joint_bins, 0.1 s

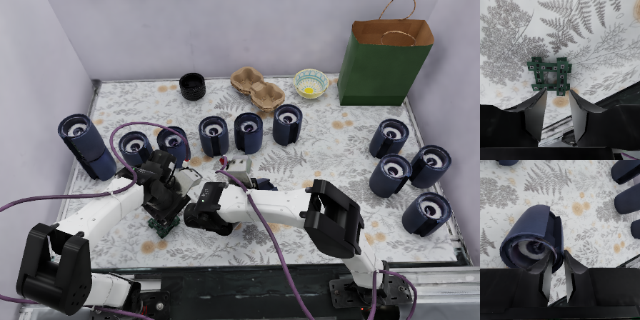R joints 70 118 95 -87 56 85, 226 -44 124, 71 -48 -51, -28 -86 42, 16. L joints -23 80 49 -46 3 23, 221 216 59, 19 -14 -97, -72 -70 -4, 35. Camera -178 11 952, 54 -1 -84, -6 -100 -3

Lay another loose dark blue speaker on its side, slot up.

129 130 130 128 131 126 0 128 128 128 128 128 128 96
